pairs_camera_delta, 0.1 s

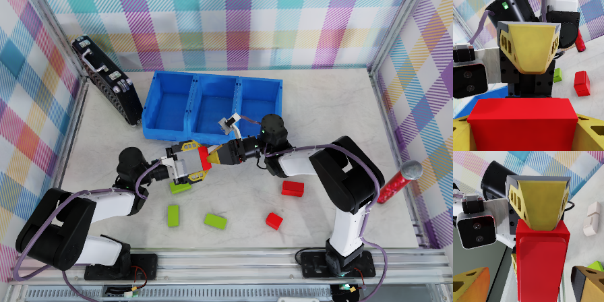R -44 22 858, -95 27 -14, -14 0 99, 63. L -66 22 862, 96 -24 11, 24 97 0, 63. Camera 950, -2 -50 -87

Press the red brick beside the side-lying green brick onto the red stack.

R: position x=-10 y=-1 z=+5 rotation rx=-1.5 ry=+1.8 rz=+1.3 grip=-1 | L: grip=-41
